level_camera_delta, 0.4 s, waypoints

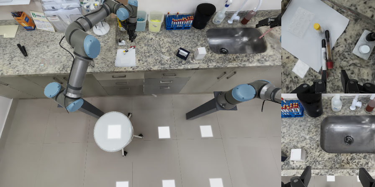R 754 640 658, -1 88 47, 100 1 0, 87. L -103 980 865, -14 95 -27, -57 15 81, 29. Camera 1039, -1 95 32, 100 1 0

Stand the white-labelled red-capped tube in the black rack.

R500500500500500500501 L538529487509499517499
